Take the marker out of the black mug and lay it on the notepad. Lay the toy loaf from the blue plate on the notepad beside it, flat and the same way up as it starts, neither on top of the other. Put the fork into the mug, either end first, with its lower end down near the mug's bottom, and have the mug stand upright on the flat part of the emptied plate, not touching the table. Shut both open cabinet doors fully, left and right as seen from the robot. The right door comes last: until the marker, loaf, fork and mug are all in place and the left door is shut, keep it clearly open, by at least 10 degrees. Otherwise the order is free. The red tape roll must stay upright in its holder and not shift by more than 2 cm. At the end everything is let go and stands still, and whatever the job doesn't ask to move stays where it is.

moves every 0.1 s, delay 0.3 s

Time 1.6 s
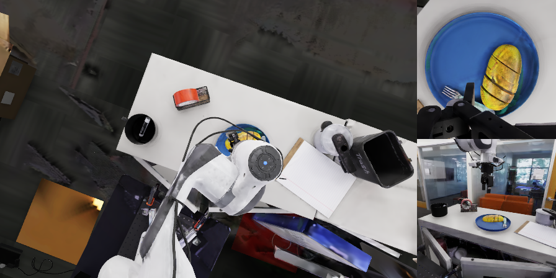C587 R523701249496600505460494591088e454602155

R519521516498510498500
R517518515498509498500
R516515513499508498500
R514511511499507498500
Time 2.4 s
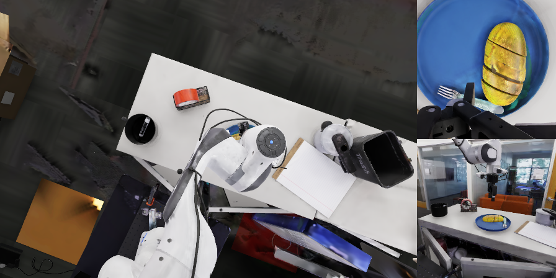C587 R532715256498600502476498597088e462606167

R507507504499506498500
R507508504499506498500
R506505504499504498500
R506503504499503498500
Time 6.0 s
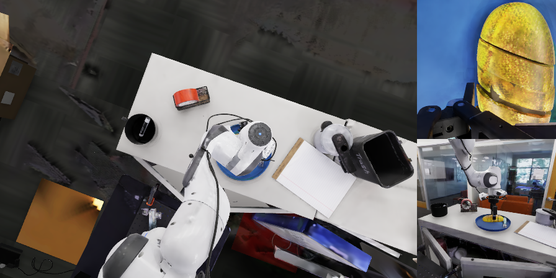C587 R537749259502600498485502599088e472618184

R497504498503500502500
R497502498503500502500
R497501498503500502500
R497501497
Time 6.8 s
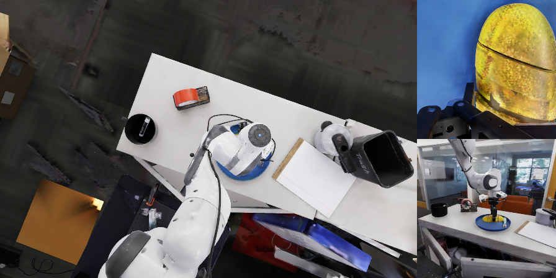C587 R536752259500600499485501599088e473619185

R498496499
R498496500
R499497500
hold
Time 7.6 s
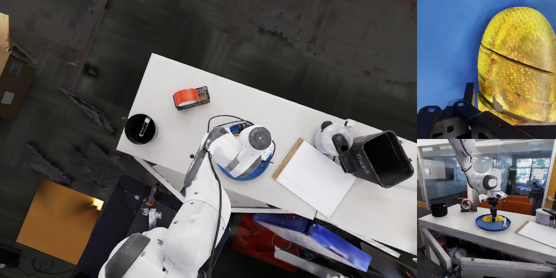C587 R536751259500600501485499599088e472618184

R500500500499500500460
R500500500499500500460
R500501499499500500460
R500502499499500500460
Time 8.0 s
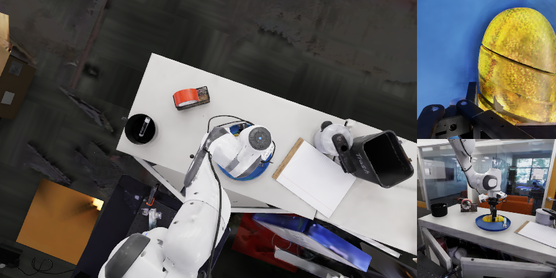C587 R536751259500600501485499599080e472618184

R500502499499500500460
hold
hold
hold
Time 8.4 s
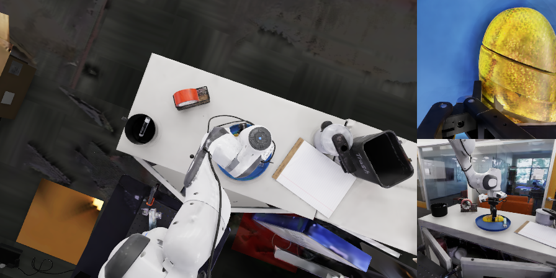C587 R536751259500600501485499599074e472618184

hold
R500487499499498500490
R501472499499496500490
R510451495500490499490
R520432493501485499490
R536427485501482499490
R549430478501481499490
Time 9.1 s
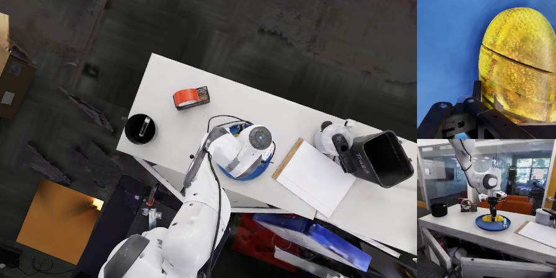C587 R535749258499600499483501598074e472617182

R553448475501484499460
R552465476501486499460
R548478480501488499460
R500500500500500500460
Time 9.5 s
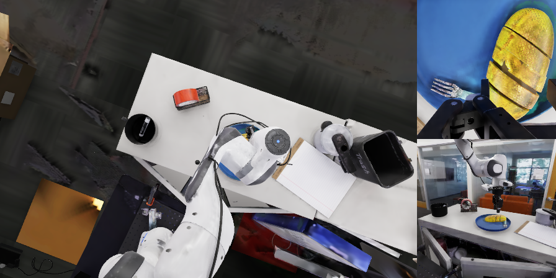C587 R544730253499600499467500594056e470612176

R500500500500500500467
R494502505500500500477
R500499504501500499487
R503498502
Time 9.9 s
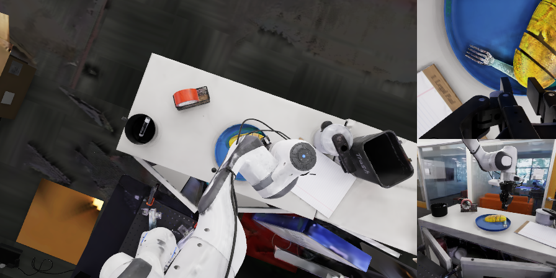C587 R553725246499600499460500592013e472611172

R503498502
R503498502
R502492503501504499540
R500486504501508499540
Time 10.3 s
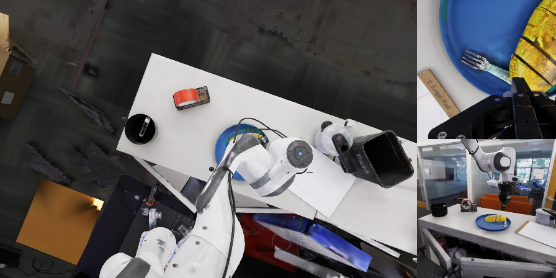C587 R552725247499600499460500591000e471611173

R491480511501514498540
R482476517501518498540
R482479515501514499540
R479484515500512499540
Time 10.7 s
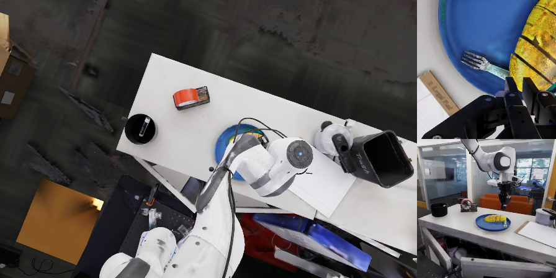C587 R552724247499600499464500593018e471611172

R481490512500511499540
R481494511500510499536
R482495510500509499526
R484496507500507499516
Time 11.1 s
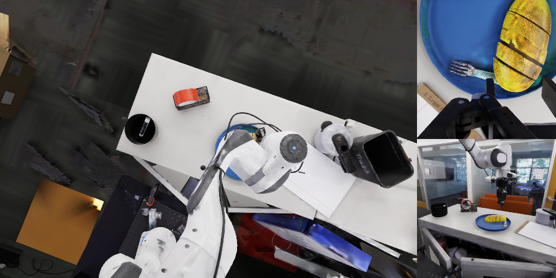C587 R547720252500600501477499597057e468610172

R488495504500505499506
R490495503500504499500
R491495503500504499500
R490496503500505499500
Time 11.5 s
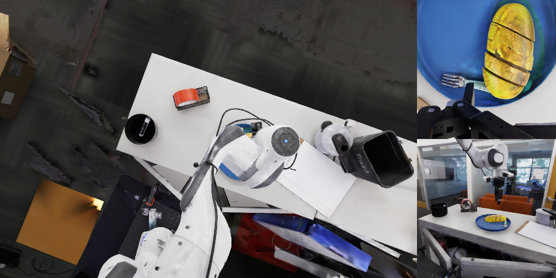C587 R542719256500600501486499599088e467610172

R489496504500505499500
R489496504500504499500
R492496502500503499500
R494496500
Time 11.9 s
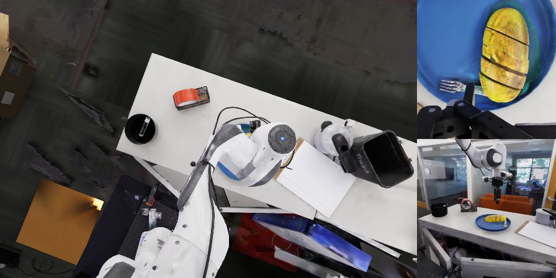C587 R540719257500600501490499599087e466610172

R496496499
R497496498
R497496498
R497496498
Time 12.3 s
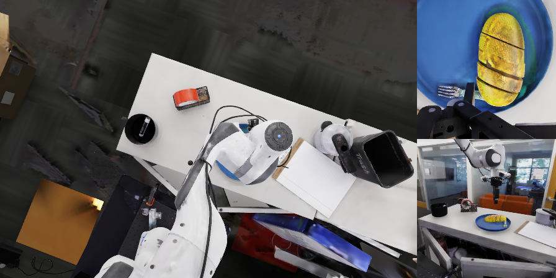C587 R539719259500600501492499600087e466610173

R497496499
R498497499
R499498500
hold
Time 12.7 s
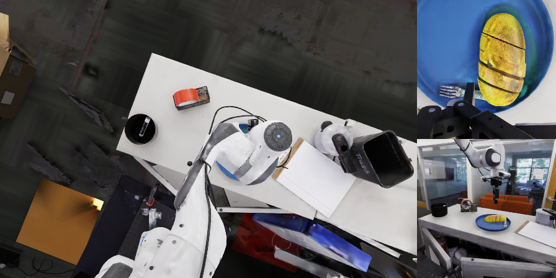C587 R539719258500600501493499600087e465609172

hold
hold
hold
hold
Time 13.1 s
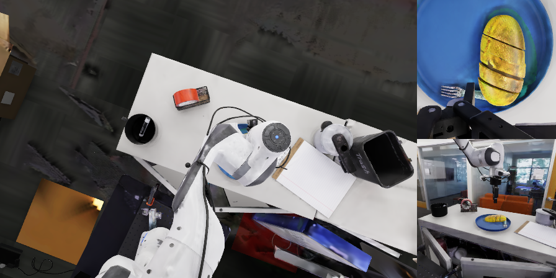C587 R538718258500600501493499600087e465609172

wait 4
R502512501500500498500
R503523501499500496500
R504538501499501495500
R504548502498501494500
R504544502498501495500
R505544501499501496500
R506539501
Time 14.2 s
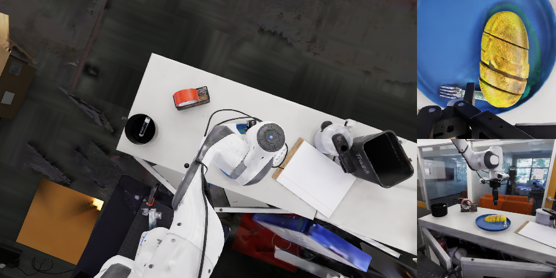C587 R538723258504600500493500600087e465610173

R506529500
R506526499
R506523500
R506521500
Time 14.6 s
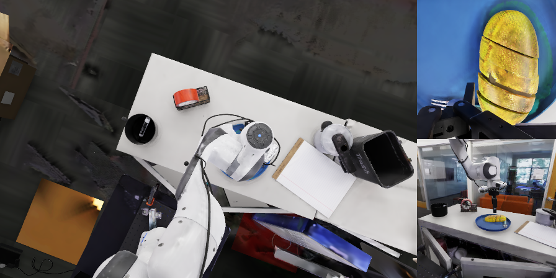C587 R539736258508600499494501600087e468612178

R506520500
R506516500
R505513500
R505512500
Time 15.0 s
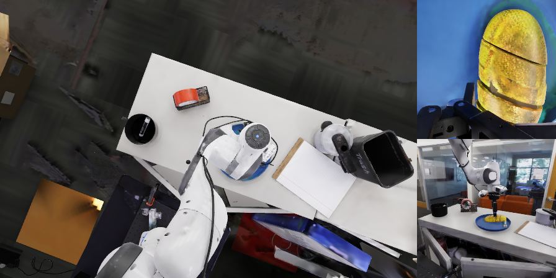C587 R539743258508600499494502600087e469615180

R505511500
R505512499
R505513499
R505511499
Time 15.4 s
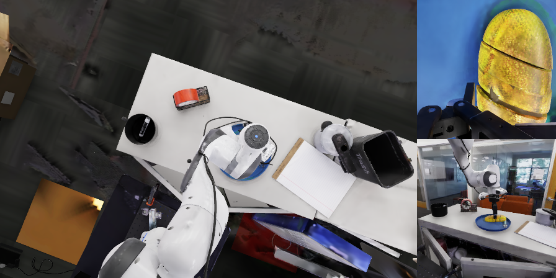C587 R540746258508600499494502600087e471616182

R504508499
R504505500
R504503500
R504502500
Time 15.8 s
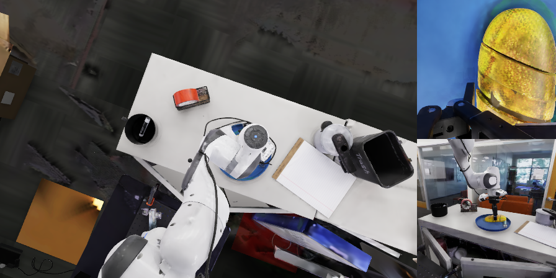C587 R540749258508600499494502600087e471617183

R504502500
R504503500
R502502500
R501502501
R500501502
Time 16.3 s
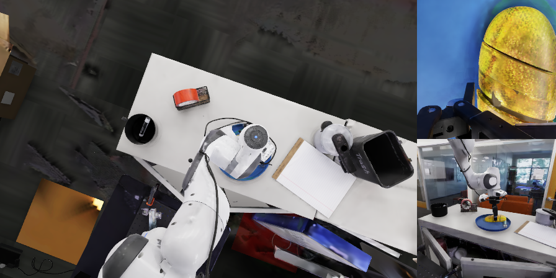C587 R540749258509600499494502600087e471617183

R500500502
R500499502
R501499502
hold
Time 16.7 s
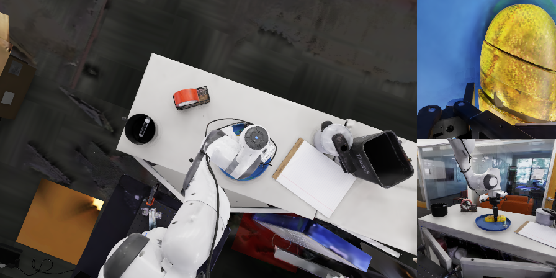C587 R541750257509600499495502600087e472618184

hold
hold
hold
hold
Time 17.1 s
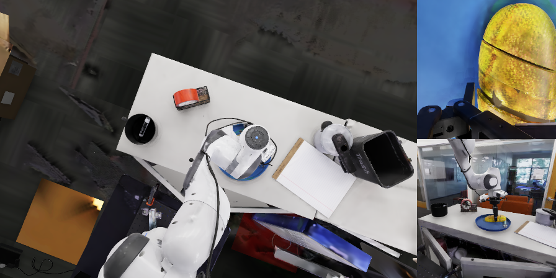C587 R541750258509600499495501600087e472618184

hold
hold
hold
R499500499499500500460
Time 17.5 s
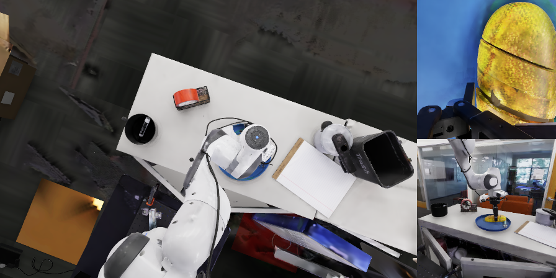C587 R541750258509600499494501600087e472618184

R499500499499500500460
R499500499499500500460
R499501498499500500460
R499501498499500500460
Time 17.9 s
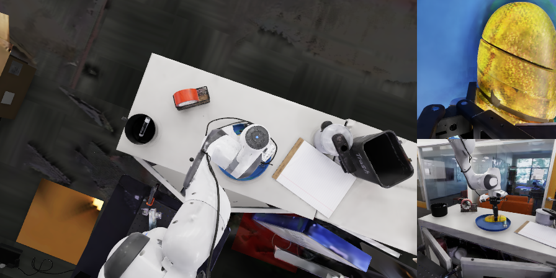C587 R541750258509600499494501600079e472618184

R499501498499500500460
R499501498499500500460
R499501498
hold
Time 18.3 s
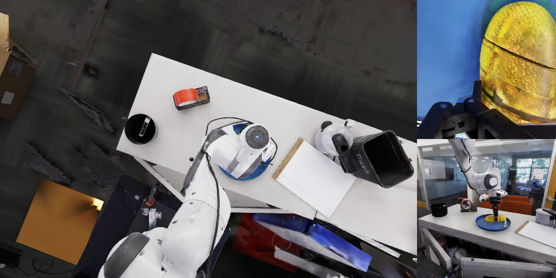C587 R541750258509600499494501600074e472618184

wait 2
R500486498500499500490
R500472498500497500490
R507450495500491501490
R514429493500485501490
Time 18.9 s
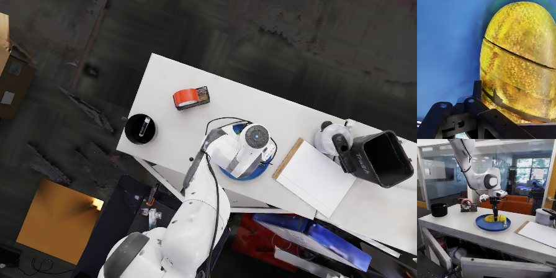C587 R541750258508600499494502600074e471617183

R528421486501481501490
R539421479502480501490
R544438475502482501490
R543455476502485501490
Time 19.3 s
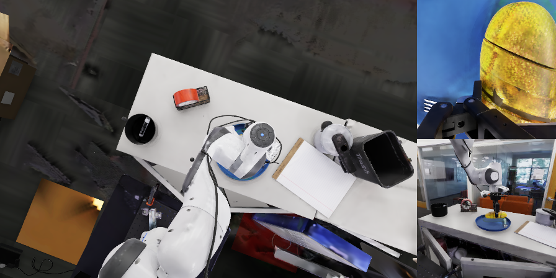C587 R543740257507600497485504599074e470615181

R540468480502487502490
R528480489502490502490
R529483490502491501490
R533485490502491501490
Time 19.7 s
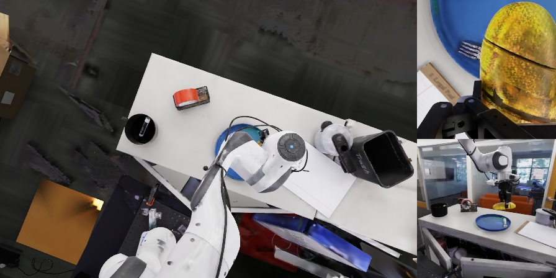C587 R555722249507600498468504595074e470611173

R540485488502490501490
R535488491503493501490
R538489490503493501490
R539490489502493501490
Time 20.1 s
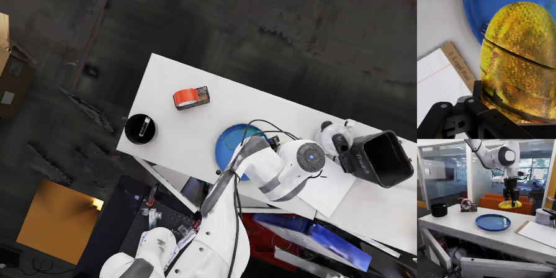C587 R564718243506600498459504591074e473612172

R544490487502492501490
R537491491503494501490
R539492490503494501490
R541493489503493501490
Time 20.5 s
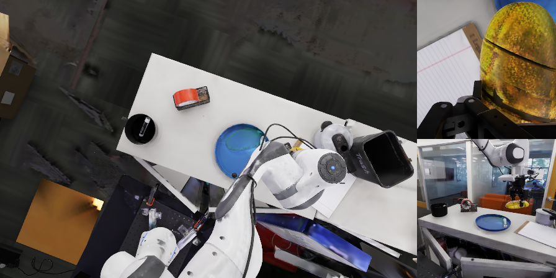C587 R574716237505600498453504588074e477614172

R546493487502492501490
R539494490503494501490
R541497490503493501490
R542500489503492500490
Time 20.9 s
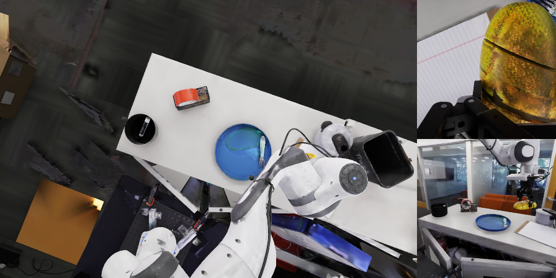C587 R584715232504600498447504585074e482617172

R547502487503491500490
R539501491503493500490
R539508491503492501490
R538515492503490501490
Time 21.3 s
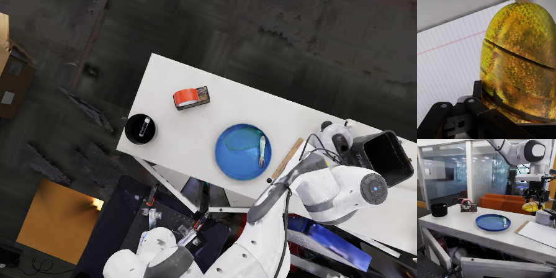C587 R595716225503600498440503580074e489622173

R540521491503489501490
R534517494503491500490
R529523497503491500490
R524528500504491500490
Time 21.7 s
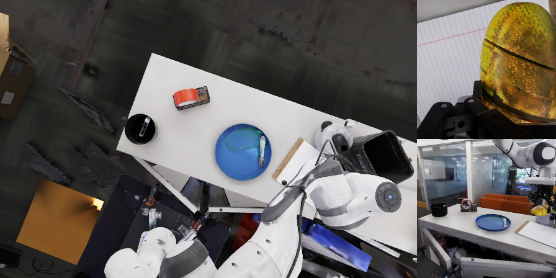C587 R603719221502600498434503576074e494627173

R523534502504490500490
R521527503504492500490
R519528504505493499490
R517526506505493498490
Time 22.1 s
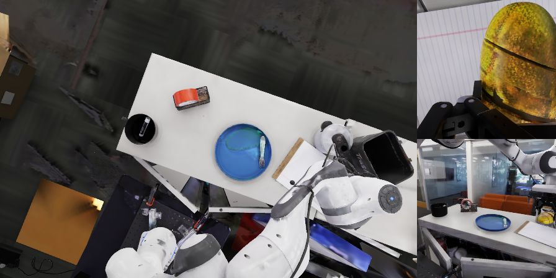C587 R608729217500600497428502569074e500633174

R515525507505494498490
R514522507505495498490
R514517507505496497490
R514509506505497497490
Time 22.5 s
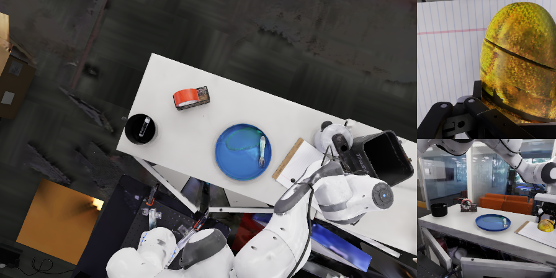C587 R610741216498600496422501563074e505640175

R513505506505498497490
R513503505506499497490
R512503505506500497490
R512504505505500497490
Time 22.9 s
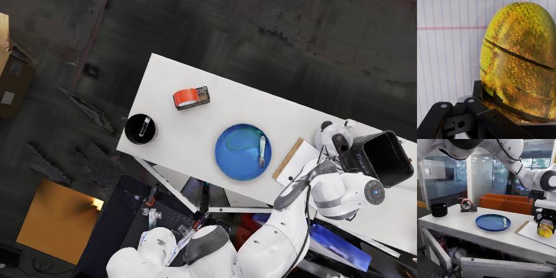C587 R611746217498600496420501560074e506642176

R511505505505500498490
R511506506505500498490
R511504506505500497490
R512502506506500497490
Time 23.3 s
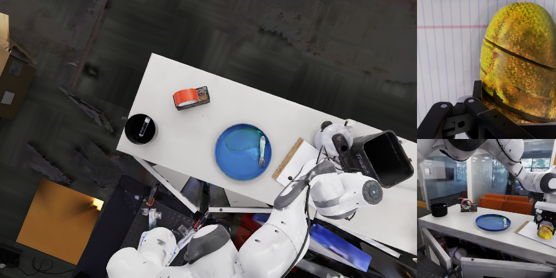C587 R611749216498600496420501560074e507644176

R511501506505500497490
R511501505505500497490
R511501505505500498490
R510501505505500498490
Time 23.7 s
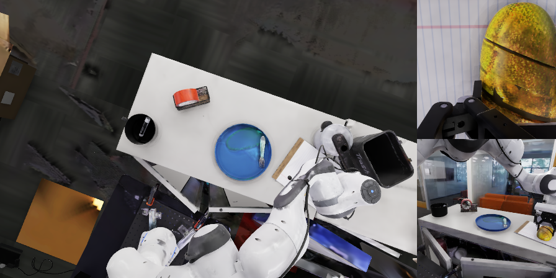C587 R611750217498600496420501559074e507644176

R509501504505500498490
R507501503503500498490
R504501502
hold
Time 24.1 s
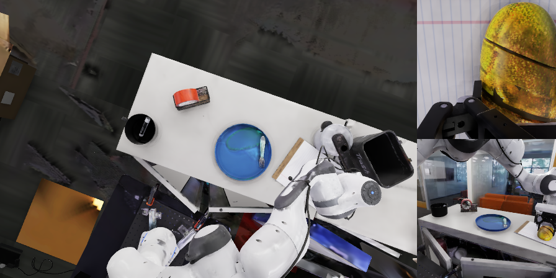C587 R612750217499600498420500559074e507644175

hold
hold
hold
R499501501500500500514
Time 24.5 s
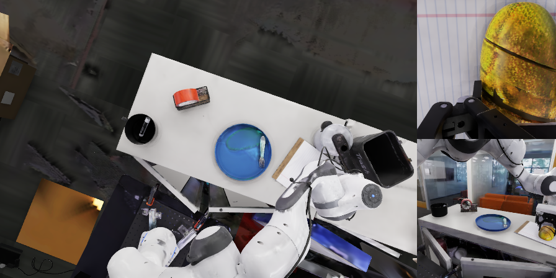C587 R614750218501600500420500559074e508645175

R499500501500500500514
R499501501500500500514
R499499500500500501507
R500496499
R500494499
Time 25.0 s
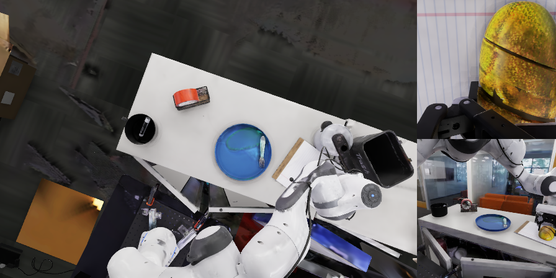C587 R614751218501600501419500559088e508645175

R500494498
R498496497
R497498497
R497498497
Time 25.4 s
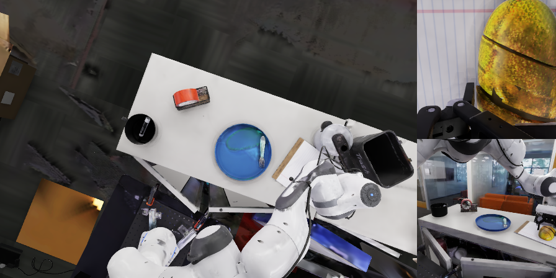C587 R614751219501600501420500559088e508645175

R498499498
R498484498
R499469499
R488451502502499498500
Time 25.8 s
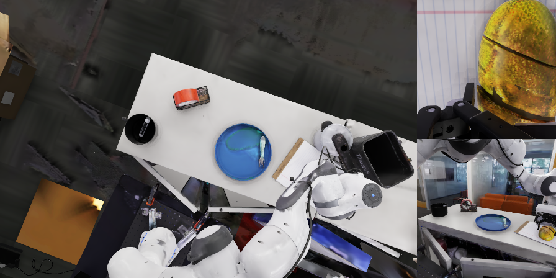C587 R614751218500600501420500559088e508645175

R478438505505499496500
R462446508505499496500
R448459509505499497500
R441474510504498497500
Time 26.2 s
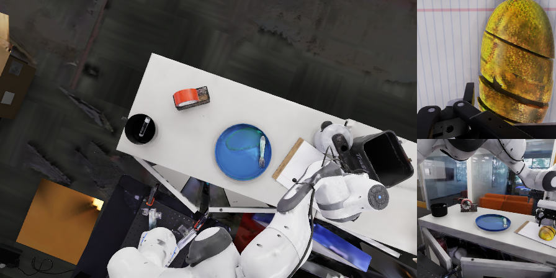C587 R615743219501600502419500559088e506642174

R449487507503499498500
R449493506503500497460
R449494506503501497460
R446493508503501497460
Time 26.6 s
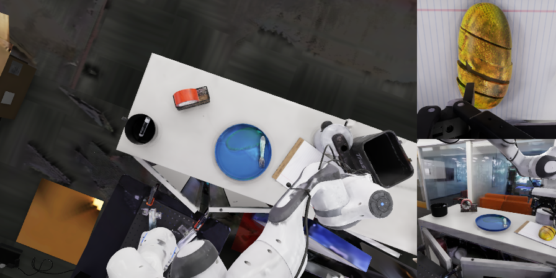C587 R605729223503600507418499557088e498629171

R453493506503502497460
R451492507503502497470
R449492507503502497480
R445492509503502496490
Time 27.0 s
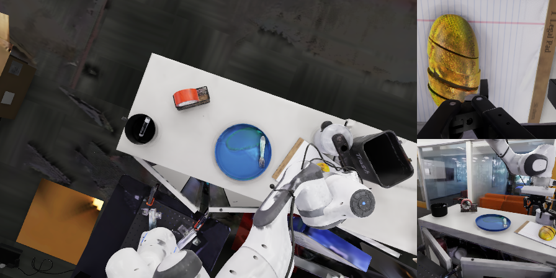C587 R593727226504600509417498556058e490621169

R453493507502502497500
R452494507502501497500
R451494507502501496500
R448495508502501496500
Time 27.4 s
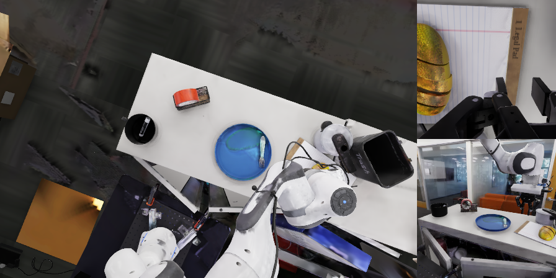C587 R582725229505599511417498556032e482615167

R456495506502502496500
R454495505502502496500
R453495505502501496500
R449495506502501496500
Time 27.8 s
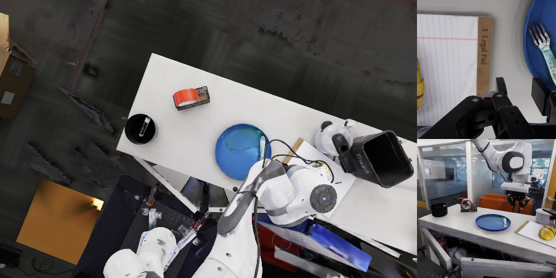C587 R569723233505599513417497555032e475610165

R457496505501501496500
R456496505501501495500
R455496505501501495500
R450496506502501495500
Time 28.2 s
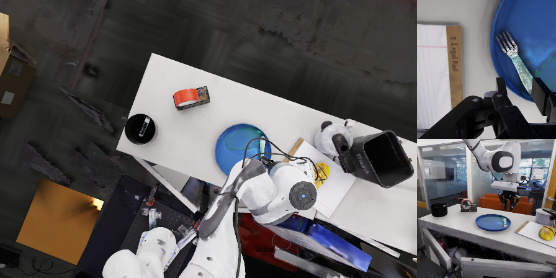C587 R557722237506599515417497555032e468607162

R458497504502501496500
R457496504502501496500
R456496505501501495500
R452497507502501495500
